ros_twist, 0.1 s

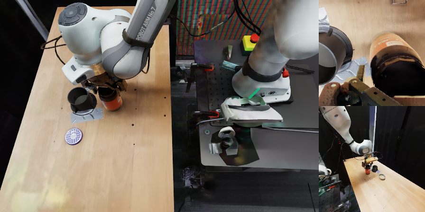R 542 110 96, 0 0 -100, -100 3 0, 87. Camera 323 466 747, 4 -44 -90, -100 -7 -1

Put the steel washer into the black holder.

twist: {linear: {x: 0.001, y: 0.001, z: -0.003}, angular: {x: 0.00, y: 0.00, z: 0.00}}
gripper: {position: 0.088}
